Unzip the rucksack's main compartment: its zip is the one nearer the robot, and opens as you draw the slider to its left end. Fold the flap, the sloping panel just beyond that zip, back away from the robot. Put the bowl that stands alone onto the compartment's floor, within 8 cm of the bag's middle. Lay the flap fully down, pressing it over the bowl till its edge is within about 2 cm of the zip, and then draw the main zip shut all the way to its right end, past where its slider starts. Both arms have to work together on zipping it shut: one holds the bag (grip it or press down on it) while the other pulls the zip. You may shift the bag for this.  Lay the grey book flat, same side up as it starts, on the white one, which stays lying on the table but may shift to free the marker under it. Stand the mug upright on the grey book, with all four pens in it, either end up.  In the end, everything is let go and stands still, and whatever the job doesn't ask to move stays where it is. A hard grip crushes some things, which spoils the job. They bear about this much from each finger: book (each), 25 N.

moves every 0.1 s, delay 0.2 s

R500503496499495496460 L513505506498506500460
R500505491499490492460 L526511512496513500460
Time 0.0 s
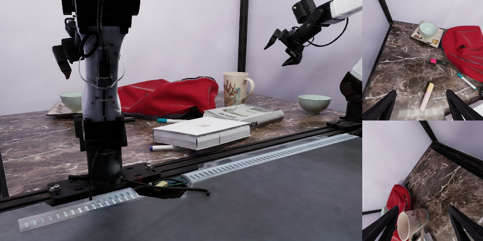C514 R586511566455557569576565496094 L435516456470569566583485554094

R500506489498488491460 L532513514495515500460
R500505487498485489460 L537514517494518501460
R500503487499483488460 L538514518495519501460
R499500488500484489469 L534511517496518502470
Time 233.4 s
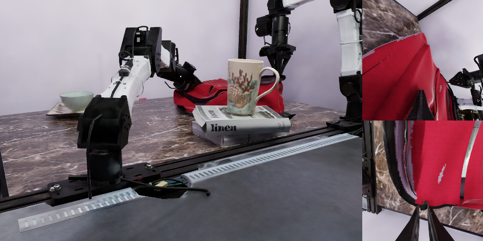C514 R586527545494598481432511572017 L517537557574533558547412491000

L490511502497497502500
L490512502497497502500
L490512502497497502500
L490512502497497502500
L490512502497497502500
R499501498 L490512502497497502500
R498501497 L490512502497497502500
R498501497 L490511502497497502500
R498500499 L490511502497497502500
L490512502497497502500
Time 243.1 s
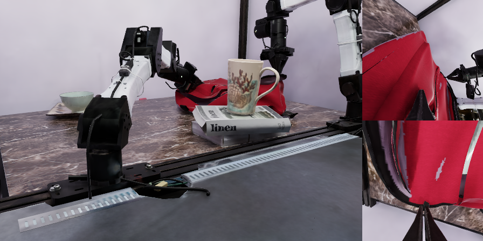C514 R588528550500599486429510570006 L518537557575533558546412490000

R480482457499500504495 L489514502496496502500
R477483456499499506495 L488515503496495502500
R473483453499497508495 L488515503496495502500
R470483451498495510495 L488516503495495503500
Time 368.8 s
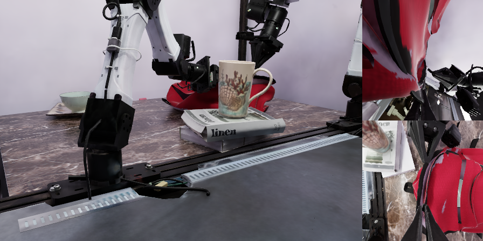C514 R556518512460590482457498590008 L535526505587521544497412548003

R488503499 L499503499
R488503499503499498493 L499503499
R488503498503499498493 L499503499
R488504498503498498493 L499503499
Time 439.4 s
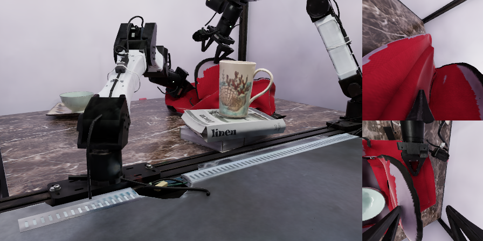C514 R522513557457585530455451575086 L510542556572534560547412494000

R519525489494501495500 L499513499
R529517480493501494500 L499514498
R533498476494502496500 L500514498
R536489472495502497500 L500514498
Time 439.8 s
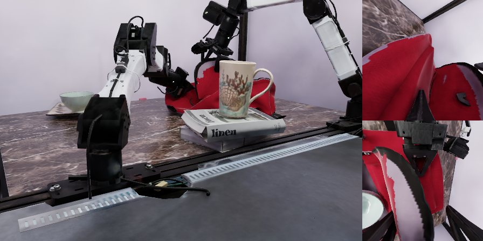C514 R526525555465590525451459577086 L510542556572534560547412494000

R537482466494501497500 L499514499
R539484461493501495500 L498514499
R534489463493500494500 L499514499
R536492460492500493500 L499514498
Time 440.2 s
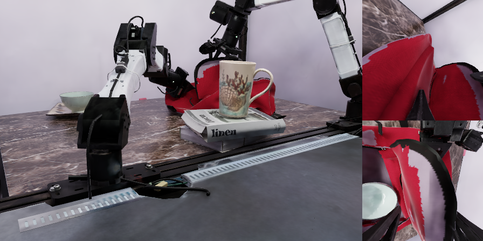C514 R533521549466591524452461578086 L510542556572534560547412494000

R538493459492500493500 L499514498
R534496465492501494500 L499514499
R535495462492501495500 L499514498
R535496461492501495500 L499514498
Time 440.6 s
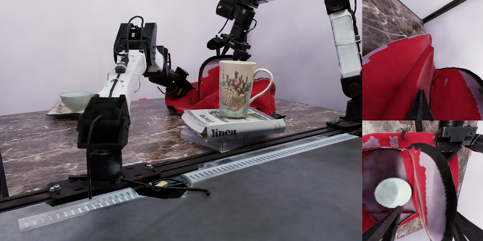C514 R540517539469593520450466580086 L510542556572534560547412494000

R537501456491500495500 L499514499
R537503454491500496500 L499514498
R533508457492500498500 L499514498
R529512461493500499500 L499514499
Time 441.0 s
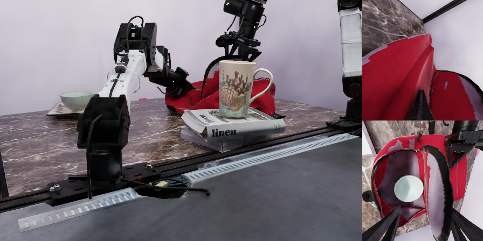C514 R547516530471594516449470580086 L510542556572534560547412494000

R525519466494500499500 L499514499
R520522472495499500500 L499514498
R515520479496499500500 L499513499
R514518483497499500500 L499514499
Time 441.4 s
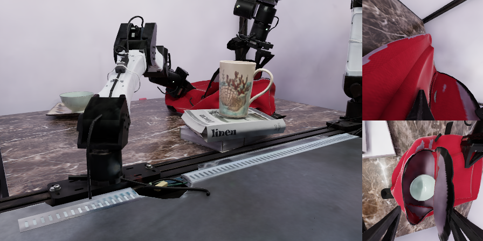C514 R554521520472595512447474581086 L510542556572534560547412494000

R513517486497499498500 L499514499
R513518487497499497500 L499514499
R511516489497499497500 L499513499
R510516491497500497500 L499513499
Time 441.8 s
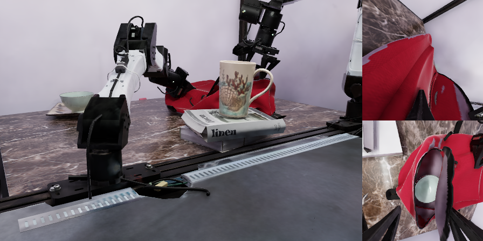C514 R557524517472595512446474580086 L510542556572534560547412494000

R510516492497500497500 L499514498
R510517492497500497500 L499514499
R510518492497500497500 L499514498
R510519493497500497500 L499514499
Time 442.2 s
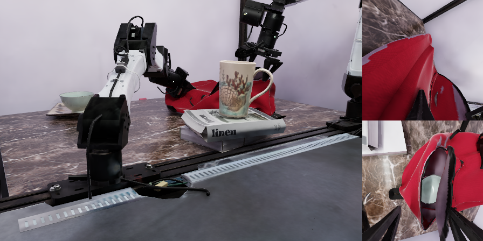C514 R558526515473596511445476580086 L510542556572534560547412494000

R509517495498501497500 L499514498
R507515497 L499514499
R505513499 L499514498
R504511500 L499514498
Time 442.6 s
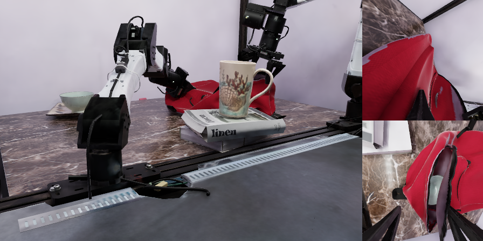C514 R560528513475596509444478580086 L510542556572534561547412493000

R504511500 L499514498
R504511500 L499514498
R503509501 L499514498
R501507502 L499514498
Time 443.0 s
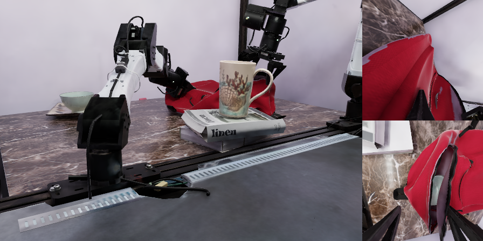C514 R561529512475597508444479580086 L510542556572534561547412493000

R501507503 L499514498497499501500
R501506503 L499514498497499501500
R500505503 L499514498497499501500
R500505504 L498514498497499501500
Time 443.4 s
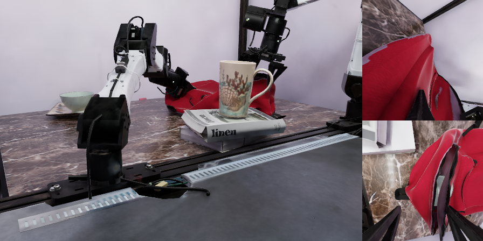C514 R561529512476597507444480580086 L510542556572534561547412493000

R500505504 L498514498497499501500
R500505504 L498514498497499501500
R500505504 L498514498497499501500
R500505504 L498514498497499501500
R500505504 L498514498497499501500
R500505504 L499514498497499501500
R500505504 L499514498497499501500
R504493507504503499500 L498508495494499501500
R507480511507505498500 L497502492492499502500
R501468515513506504491 L497491493493499502500
R496456519519506509491 L498479494494499501500
R501458512520504512487 L498466496497499501500
R503459505520502515492 L499454497500499500500
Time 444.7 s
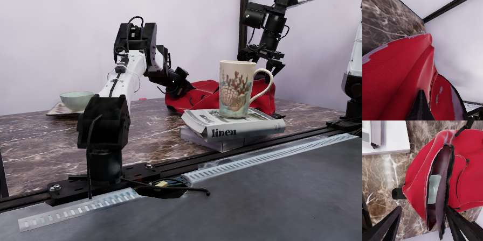C514 R560525515474595516447472580078 L510542556572536560548412496000

R503469503514502512495 L499454498
R500500500500500500500 L500500500500500500500
R500500500500500500500 L500500500500500500500
R500503499
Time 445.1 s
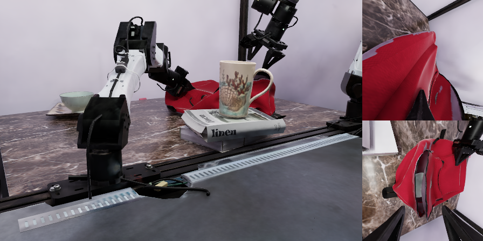C514 R559515516461587529452454575070 L509542555571541558549413502000

R502493499 L500497501
R504492499 L500498501
R505493499 L500497501
R505494499 L501497501
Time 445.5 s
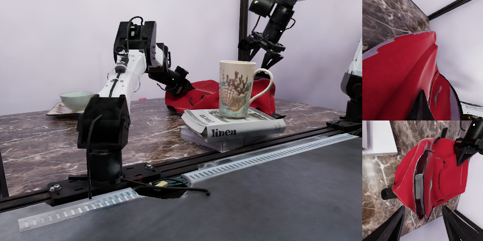C514 R558518516463588528451456575070 L509542555571541558549413502000

R505495499 L501498501
R504498499 L500498501
R504501499 L500498501
R503502499 L500498501
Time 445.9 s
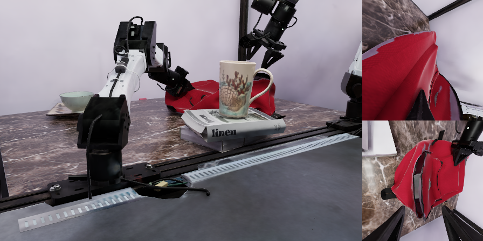C514 R558515516460587529452454575070 L509542555571541558549413502000

R503502499 L500498501
R503502500 L501498501
R502501500
hold
